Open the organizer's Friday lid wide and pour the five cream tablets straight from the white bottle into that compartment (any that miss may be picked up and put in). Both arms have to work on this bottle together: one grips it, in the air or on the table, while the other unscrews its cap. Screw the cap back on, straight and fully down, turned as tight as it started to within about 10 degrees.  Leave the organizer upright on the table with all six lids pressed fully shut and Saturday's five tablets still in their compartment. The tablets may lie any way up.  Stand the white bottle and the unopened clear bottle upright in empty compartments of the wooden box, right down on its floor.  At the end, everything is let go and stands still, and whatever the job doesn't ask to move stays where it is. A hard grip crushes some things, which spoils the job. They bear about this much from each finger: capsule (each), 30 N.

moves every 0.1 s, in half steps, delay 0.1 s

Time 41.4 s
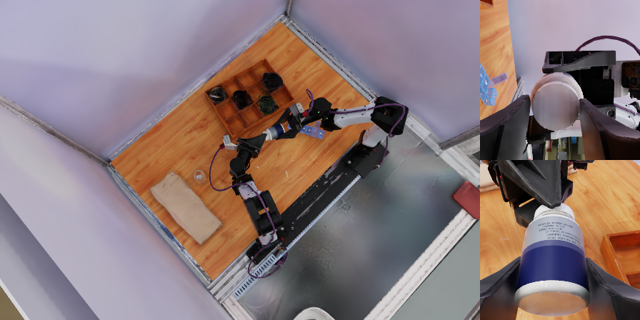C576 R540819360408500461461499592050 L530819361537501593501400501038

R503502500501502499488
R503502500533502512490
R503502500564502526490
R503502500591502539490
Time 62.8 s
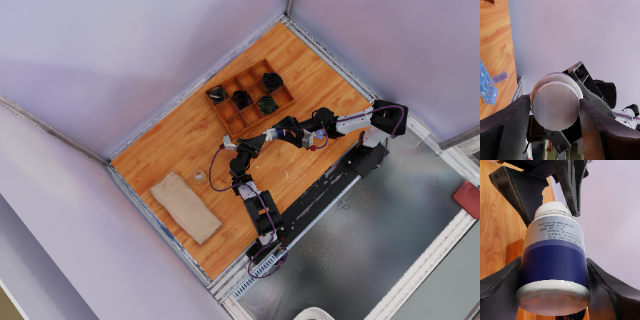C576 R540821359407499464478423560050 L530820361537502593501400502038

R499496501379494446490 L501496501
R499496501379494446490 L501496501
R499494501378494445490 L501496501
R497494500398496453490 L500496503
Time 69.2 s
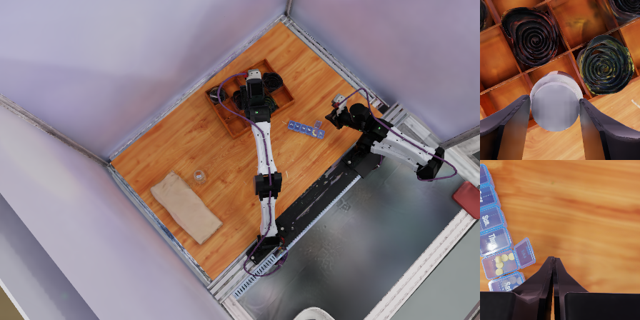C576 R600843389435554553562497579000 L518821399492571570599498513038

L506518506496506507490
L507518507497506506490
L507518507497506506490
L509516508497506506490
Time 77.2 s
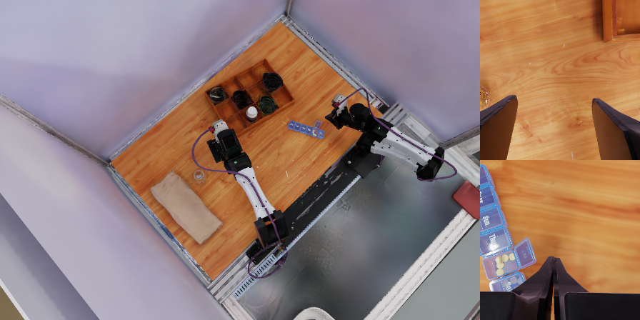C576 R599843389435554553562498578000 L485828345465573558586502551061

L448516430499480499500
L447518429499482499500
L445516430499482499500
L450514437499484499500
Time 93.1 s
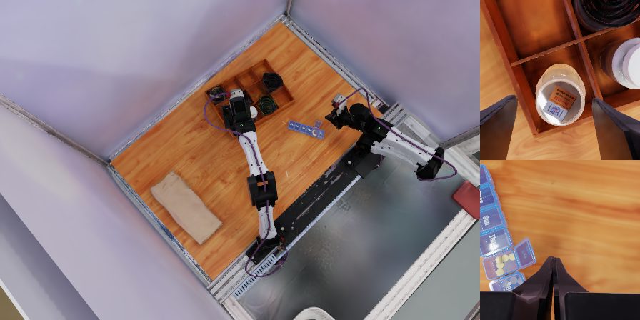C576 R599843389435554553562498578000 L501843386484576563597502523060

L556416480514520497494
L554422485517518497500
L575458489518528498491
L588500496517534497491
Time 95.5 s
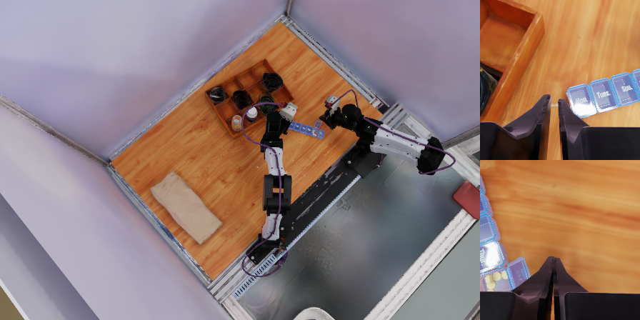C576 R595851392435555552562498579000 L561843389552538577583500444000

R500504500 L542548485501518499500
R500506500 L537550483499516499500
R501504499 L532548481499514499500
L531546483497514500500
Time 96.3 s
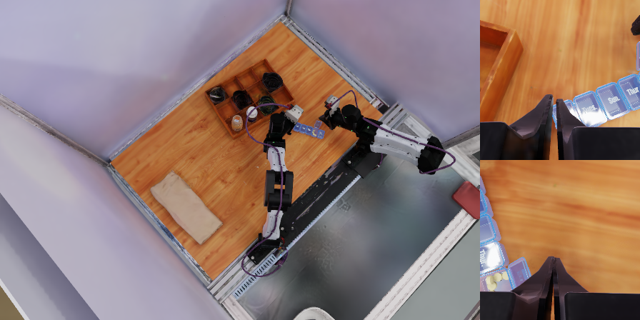C576 R595852392435555553562499578000 L568846390560534573577503436000

L515536481494506500500
L513538481494506500500
L513540481492506500500
L513540481492506500500
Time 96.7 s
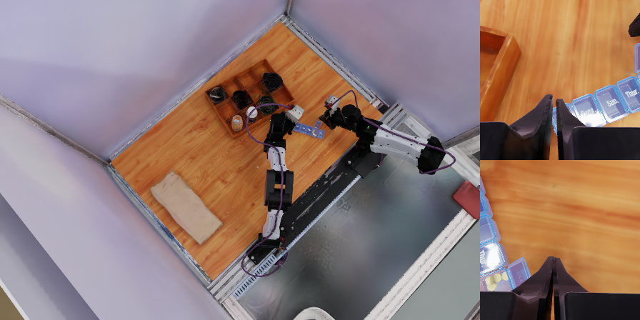C576 R595851392435554553562499578000 L568846390560533573576503435000

L511538483492504500500
L508528486494504500500
L504512493
hold
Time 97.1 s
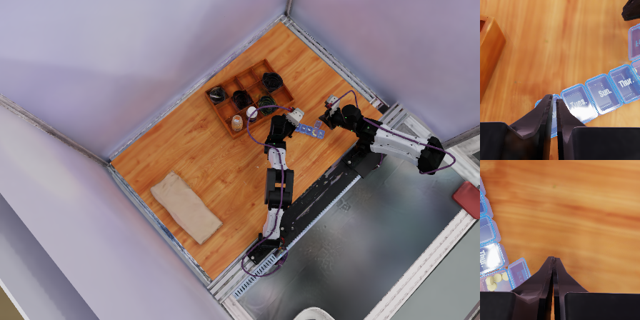C576 R595851392435554553562499578000 L570852387562536570575500434000

L497492503
L497494503
L497494503
L497496503
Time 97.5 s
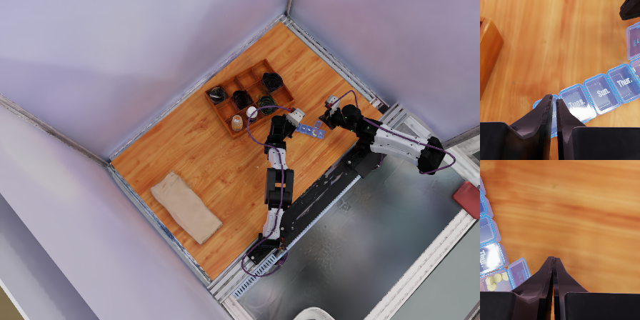C576 R595852392435555553562499578000 L570851387562535570574501433000

L497496500
L499496501
L499496501
L499496501
L499496501
R499502499 L497504503503498500500
R500504497 L497510506506498500500
R500504497 L496524504506498500500
R499504496 L494540500
L494558494497498500500
L493568490493498501500
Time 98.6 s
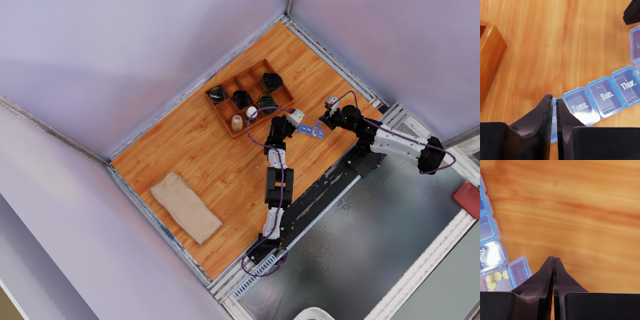C576 R595852391435555552562498579000 L570853388562533571574503433000

R507500493503508494500 L494550492493498501500
R515500487507516490500 L494530494
R507490473508516491500 L496518496
R500482472507516496500 L496518496
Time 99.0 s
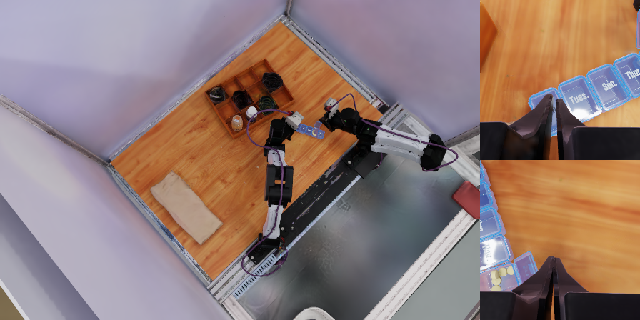C576 R594852387436555553561495579000 L570857387562534570574502433000

R490478468506516503500 L496518496
R478468468504516510500 L494520497
R471474466502512516500 L494518497
R470482473499512516500 L496518496
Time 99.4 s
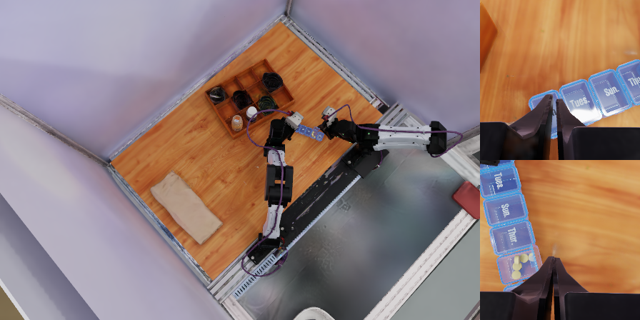C576 R592853379436555553560493580000 L570857387562533571574502433000

R474484486497512514500 L497518494
R474488489496510516500 L497518494
R476492490496506516500 L497518494
R477496486495502514500 L497516494494498500500
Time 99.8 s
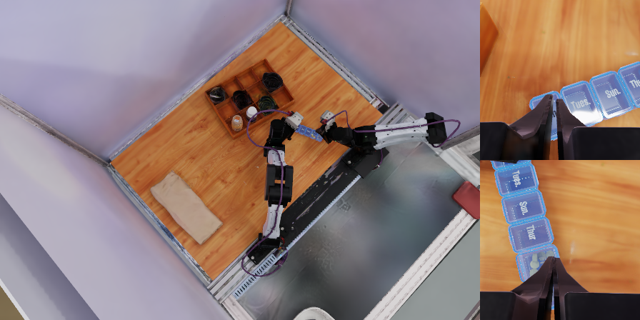C576 R590853376436554555562495578000 L570857387562533571574503433000

R484504490494500509500 L499516493494498500500
R493514493 L499516493494498500500
R500520494497500500500 L499516493493498501500
R503524494497498497500 L497516494493498501500
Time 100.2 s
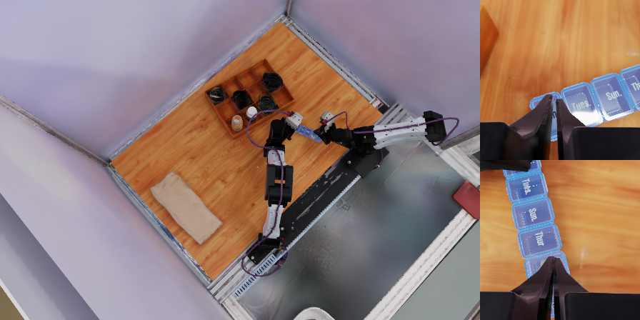C576 R588853376434552554563499578000 L570857387562532571574503433000

R507528493499498493500 L499516493492500500500
R507526493497498492500 L499514493492500500500
R507524493497498492500 L499514493494500500500
R504516496497498494500 L500512494
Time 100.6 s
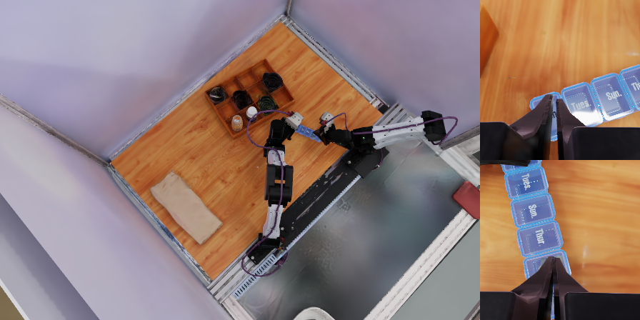C576 R588855375434553554563498578000 L570857387562532571574503433000

R504512496 L500512494
R504512496 L500512494
R504512496 L500512494
R504512496 L500512494
R504510496 L500512494
R504510496 L500510494
R504510496 L500510494
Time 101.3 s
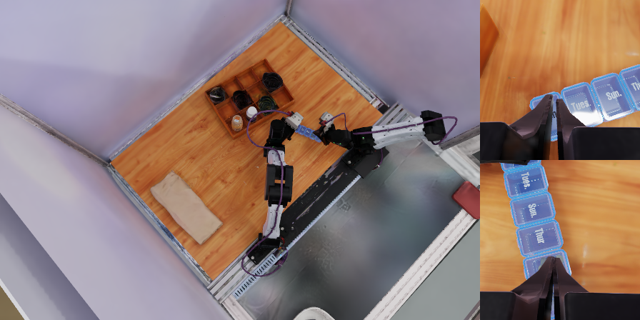C576 R588855375434552554563498578000 L570858387562532571574503433000

R506510497 L500510494
R506510497 L500510494
R507510499 L500510494
R507510499 L500510494
R514502503501502490500 L499510496
R523496505503502486500 L500510494
R517482505506510489500 L500510494
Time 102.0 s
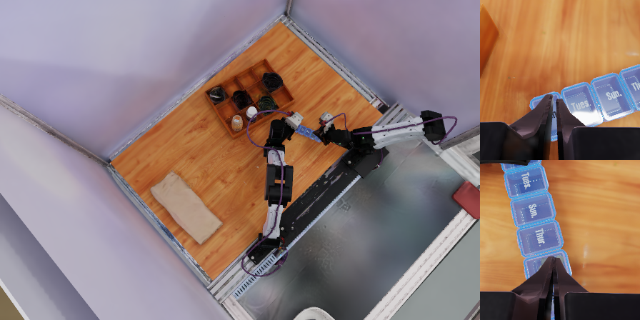C576 R588855375434553554563499578000 L570858387562532571574503433000

R511470506508518494500 L500510494
R497472494508522500500 L499510496
R484474490507524507500 L500510494
R482472496506522511500 L500510494
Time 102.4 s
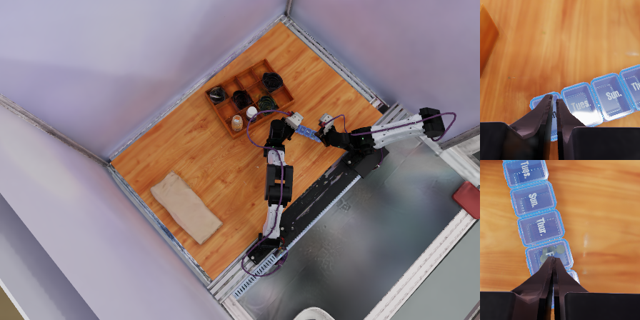C576 R589855373440556557566494575000 L570858387562532571574503433000

R479480496500516514500 L500510494
R479486493495508517500 L499510496
R476488490493502516500 L500510494
R480494489494500511500 L499510496
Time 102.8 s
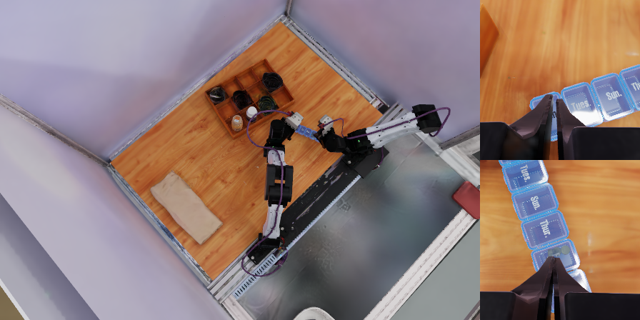C576 R588855372442554560570496571000 L570858387562532571574503433000

R486500492497498506500 L500510494
R493504496 L500510494
R497510497500498500500 L499510496
R503512497 L499510496
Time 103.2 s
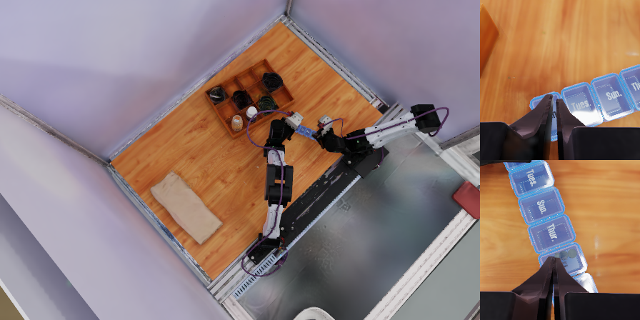C576 R587855372440553560571499571000 L570858387562532571574503433000

R504512499 L500510494
R506512497 L500510494
R507512499501498493500 L500510494
R508512497501498493500 L500510494
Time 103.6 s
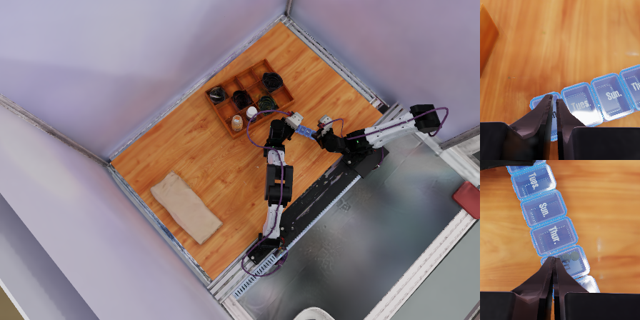C576 R586855372440552560571500571000 L570858387562532571574503433000

R508512497501498493500 L500510494
R508512497501498493500 L499510496
R508512497501498493500 L500510494
R508512497501498493500 L500510494
R508512497501498493500 L500510494
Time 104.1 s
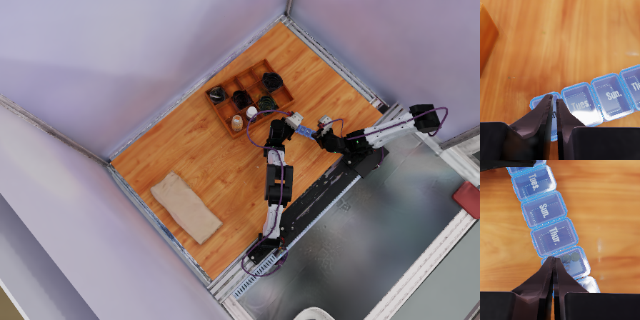C576 R586855372440552561571500570000 L570858387562532571574503433000

R508512497501498493500 L500510494
R510512496501498493500 L500510494
R511512497500496492500 L499510496
R511512497500496492500 L499510496
R511512497500496492500 L498502490492500500500
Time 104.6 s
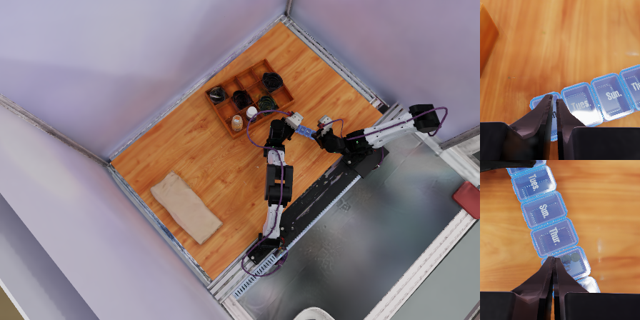C576 R586855372440551561571500570000 L570858387562532571574503433000

R510512496500496492500 L498494484486500500500
R524506501501496484500 L498474482484500502514
R538500504504496476500 L498452479483500500508
R545476505505498472514 L491414480492500500540
R548456508508498469509 L487376490506500500540
R531440502507500482540 L489378503516500498534
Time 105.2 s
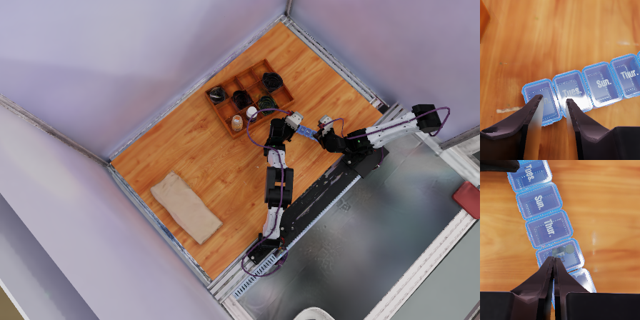C576 R591855372444558559569493572012 L569857382562543566575495434042

R507428499506500500539 L489382520524500498509
R486424495503502514533 L495382534534500497500
R476424496503504520509 L500378540538502498500
R470424499503504523500 L502378541540502497500
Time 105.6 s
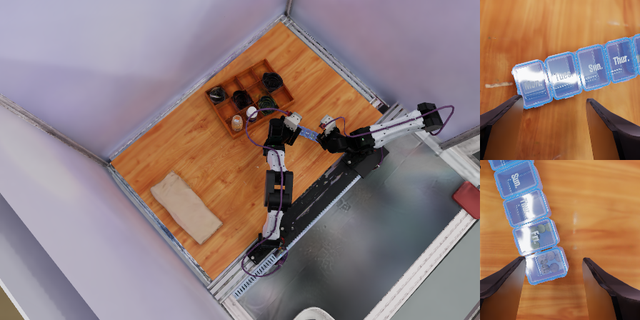C576 R594852371447562558567488573050 L567858379561548564575490435050

R469426500502504524500 L503378542540502497500
R467426502503506525500 L502380544540502497500
R469428500503504525500 L503388542538502498500
R466426500503504525500 L503408537534502497500
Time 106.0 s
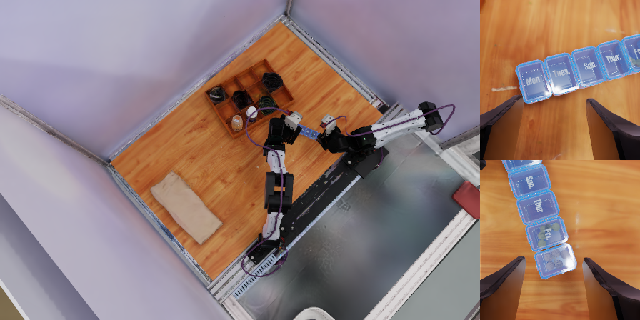C576 R593849370447562557567490573050 L567851381561544566576494435050

R466424500503504525500 L503440528525502497500
R469430503503506525500 L504474516516502498500
R470434505505506524500 L504498507
R473442505506506523500 L504508501
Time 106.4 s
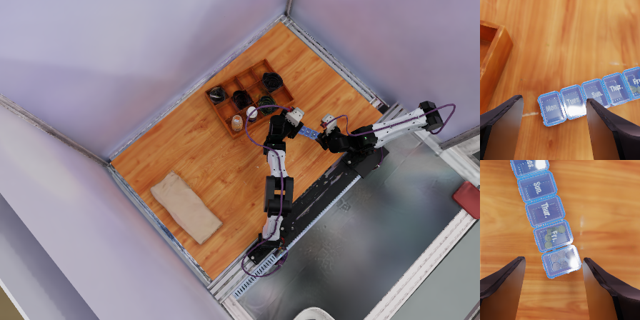C576 R592847369445562557567492573050 L567841385561535571575502434050

R475442506506506523500 L503512497
R473442507506506523500 L503516497
R473440507506506523500 L501518496
R476446510506506520500 L501518496494500500500
